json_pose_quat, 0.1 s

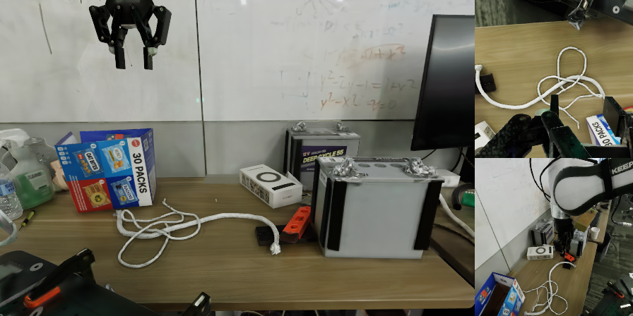R 373 135 437, -8 1 -100, -35 94 4, 51. Camera 11 -261 424, 84 43 -33, 45 -89 -2
{"arm": {"position": [0.373, 0.135, 0.437], "rotation": [0.040, 0.179, -0.983, -0.013], "gripper": 0.051}}

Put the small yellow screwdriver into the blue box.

{"arm": {"position": [0.369, 0.172, 0.418], "rotation": [0.031, 0.185, -0.982, -0.014], "gripper": 0.050}}
